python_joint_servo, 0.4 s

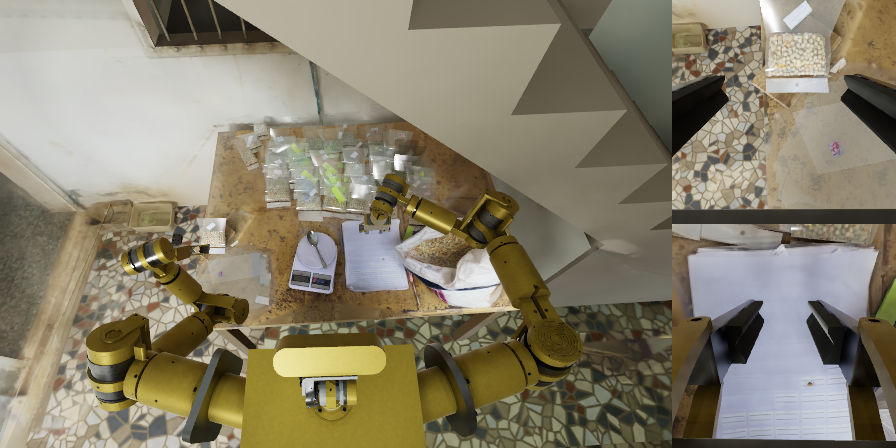R joints -14 79 19 -63 52 93 62, 541 -163 78, 32 -4 -95, -1 -100 4, 39. L joints 38 100 -103 -122 31 135 22, 467 480 136, 53 -2 -85, -4 -100 0, 89. Camera -98 -10 1268, 49 -1 -87, -3 -100 -1
right.servo_j([-0.243, 1.382, 0.336, -1.092, 0.904, 1.618, 1.080])
right.gripper.move(0.039)
left.servo_j([0.668, 1.748, -1.793, -2.128, 0.548, 2.357, 0.381])
left.gripper.move(0.089)

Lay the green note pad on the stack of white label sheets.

right.servo_j([-0.224, 1.308, 0.445, -0.713, 0.971, 1.616, 0.837])
right.gripper.move(0.040)
left.gripper.move(0.091)
